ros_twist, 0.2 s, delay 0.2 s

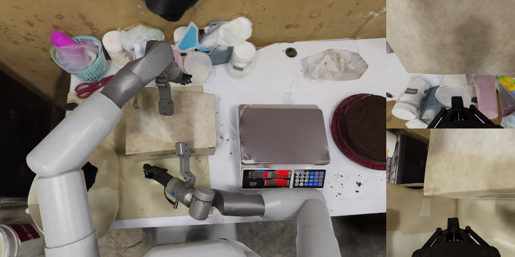R 320 161 134, 53 69 -49, 13 -64 -76, 0. L 598 13 203, 22 -25 -94, 26 95 -19, 0. Camera 174 8 975, 31 -2 -95, -7 -100 0

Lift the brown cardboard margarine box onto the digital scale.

right_twist: {linear: {x: 0.000, y: 0.000, z: 0.000}, angular: {x: 0.00, y: 0.00, z: 0.00}}
right_gripper: {position: 0.000}
left_twist: {linear: {x: -0.036, y: 0.227, z: 0.024}, angular: {x: -0.61, y: 0.40, z: 0.81}}
left_gripper: {position: 0.000}
